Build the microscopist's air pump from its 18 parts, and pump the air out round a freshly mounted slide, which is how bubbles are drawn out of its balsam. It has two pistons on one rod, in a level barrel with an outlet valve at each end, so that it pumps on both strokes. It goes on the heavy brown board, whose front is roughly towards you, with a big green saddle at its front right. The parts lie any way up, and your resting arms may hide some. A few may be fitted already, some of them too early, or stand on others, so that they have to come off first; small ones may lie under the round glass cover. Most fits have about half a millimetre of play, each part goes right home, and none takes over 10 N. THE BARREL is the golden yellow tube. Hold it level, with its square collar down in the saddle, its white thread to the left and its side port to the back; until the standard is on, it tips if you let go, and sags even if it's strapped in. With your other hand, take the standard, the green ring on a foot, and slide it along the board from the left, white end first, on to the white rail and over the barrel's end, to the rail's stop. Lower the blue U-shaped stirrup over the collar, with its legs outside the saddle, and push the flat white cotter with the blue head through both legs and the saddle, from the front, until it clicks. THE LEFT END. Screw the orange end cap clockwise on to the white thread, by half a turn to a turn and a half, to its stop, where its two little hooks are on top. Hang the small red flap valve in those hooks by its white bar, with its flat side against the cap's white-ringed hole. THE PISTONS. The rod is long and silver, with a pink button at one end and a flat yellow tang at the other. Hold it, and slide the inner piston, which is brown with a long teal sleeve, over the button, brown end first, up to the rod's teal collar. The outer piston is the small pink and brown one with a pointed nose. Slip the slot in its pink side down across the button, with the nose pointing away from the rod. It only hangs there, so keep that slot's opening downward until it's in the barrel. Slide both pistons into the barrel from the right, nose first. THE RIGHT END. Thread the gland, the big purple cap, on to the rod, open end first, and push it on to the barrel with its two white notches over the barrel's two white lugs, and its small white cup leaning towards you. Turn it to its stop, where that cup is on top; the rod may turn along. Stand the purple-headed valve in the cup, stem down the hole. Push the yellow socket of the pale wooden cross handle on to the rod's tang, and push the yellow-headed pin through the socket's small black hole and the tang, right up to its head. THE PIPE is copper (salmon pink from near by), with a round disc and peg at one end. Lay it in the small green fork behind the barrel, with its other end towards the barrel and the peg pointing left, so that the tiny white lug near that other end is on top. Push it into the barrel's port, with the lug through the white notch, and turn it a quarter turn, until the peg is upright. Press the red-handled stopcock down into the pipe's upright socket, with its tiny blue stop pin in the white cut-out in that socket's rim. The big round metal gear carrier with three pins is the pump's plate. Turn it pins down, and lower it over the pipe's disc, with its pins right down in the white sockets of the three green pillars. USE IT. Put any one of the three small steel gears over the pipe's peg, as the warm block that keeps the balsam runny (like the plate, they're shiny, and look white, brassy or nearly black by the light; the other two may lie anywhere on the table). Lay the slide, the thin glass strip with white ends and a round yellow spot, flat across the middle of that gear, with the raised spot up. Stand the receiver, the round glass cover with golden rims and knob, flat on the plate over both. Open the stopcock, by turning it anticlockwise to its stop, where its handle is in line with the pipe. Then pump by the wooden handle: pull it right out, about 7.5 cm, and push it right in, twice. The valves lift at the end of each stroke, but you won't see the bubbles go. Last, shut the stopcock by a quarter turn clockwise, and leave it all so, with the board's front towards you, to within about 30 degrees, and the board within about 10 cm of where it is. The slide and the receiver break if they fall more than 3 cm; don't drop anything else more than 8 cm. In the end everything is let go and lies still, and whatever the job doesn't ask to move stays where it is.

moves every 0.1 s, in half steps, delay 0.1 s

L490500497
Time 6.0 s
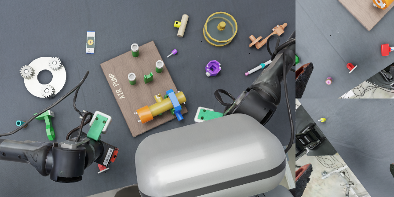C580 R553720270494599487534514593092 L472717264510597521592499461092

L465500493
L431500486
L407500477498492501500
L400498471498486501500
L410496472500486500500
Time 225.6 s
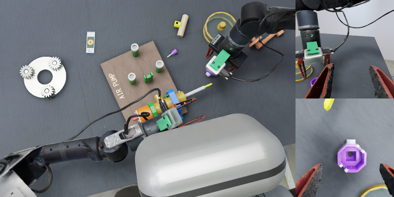C580 R556744326483596480423500564067 L538710287590501543543501410042

R496500501
R496500501
R496500501
hold
hold
hold
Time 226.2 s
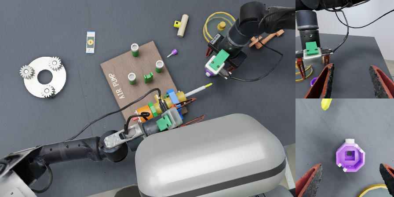C580 R556744326483596480423500564067 L538710287590501543543501410042

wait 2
R499508498500500500495
R497516497500500500495
R496520493
R497522489
R496518491
R496516493
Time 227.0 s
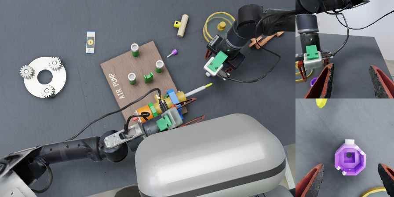C580 R556747326484597481423500564063 L538710287590501543543501410042

R495516495
R496516493
R498516493
R497514495498498501500
R497512495
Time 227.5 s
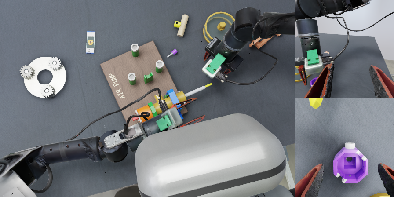C580 R555750326484597481423500564063 L538710287590501543543501410042

R497510495
R496510493
R497510495
R497510495
R497510495
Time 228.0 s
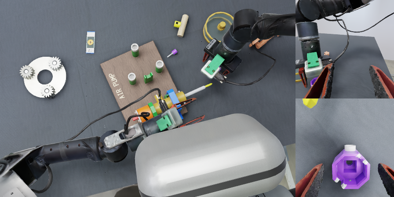C580 R555752325483597480423500564063 L538710287590501543543501410042

R497508495
R497508495
R499508496
R499508496
R497508495
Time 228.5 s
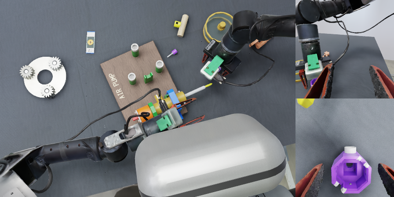C580 R554753325483597480423500564063 L538710287590501543543501410042

R497508497
R497508495
R499508496
R497508495
R497508495
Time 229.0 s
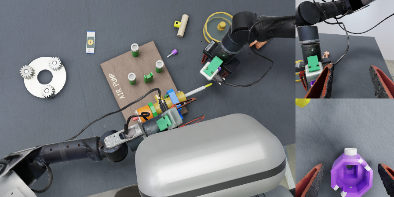C580 R554754325483597480423500564063 L538710287590501543543501410042

R497506495
R499504498
hold
hold
R499502498
R501502498
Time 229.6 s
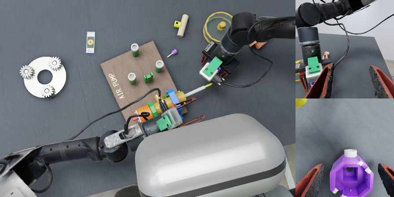C580 R554755324483596480423500564063 L538710287590501543543501410042

hold
R500500500500500500460
R500500500500500500460
R500500500500500500460
R500500500500500500460
R500500500500500500460
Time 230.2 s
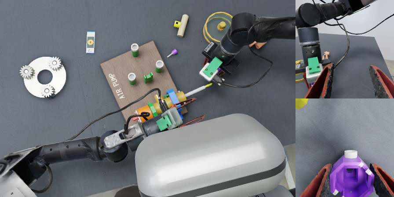C580 R554755324483596480423500563043 L538710287590501543543501410042

R500500500500500500460
R502474501
R502450501500502500490
R501436504
R504436507
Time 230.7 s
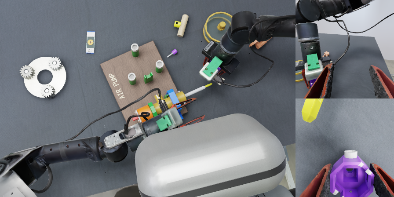C580 R553749324483596479423499563043 L538710287590501543543501410042

R507460506
R505482505
R506494502
R504498499
R504498499
R504498499
R504498499
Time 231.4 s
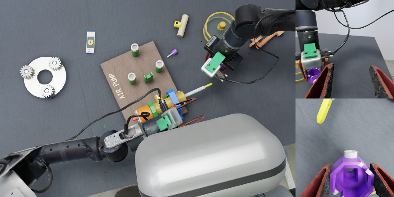C580 R553744325483596480423499564043 L538710287590501543543501410042

hold
hold
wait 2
L490500499
L468498496
L443498489501498498500
